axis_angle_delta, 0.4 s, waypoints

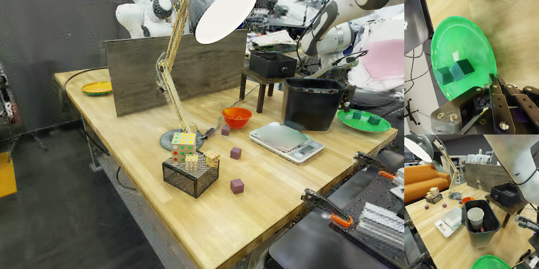R 380 -420 38, -60 28 -75, 71 -26 -66, 4. Camera 35 587 423, 68 -54 -49, -61 -79 1

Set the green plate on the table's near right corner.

position: 0.2 -0.8 -1.8; rotation: -0.85 0.39 -0.35 2.2; gripper: 0.0
